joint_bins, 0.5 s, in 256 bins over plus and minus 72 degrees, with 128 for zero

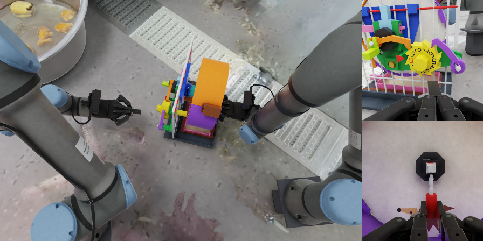R joints -58 -133 -136 -89 -130 -164, 409 -77 151, 31 95 3, 92 -29 -26, 14. L joints -60 -126 -126 -96 37 -190, 383 203 165, -10 -99 -14, -99 11 -3, 1. Camera 43 84 973, 34 -6 -94, -8 -100 3

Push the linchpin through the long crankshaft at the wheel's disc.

128 128 128 128 128 128 1 128 128 128 128 128 128 0
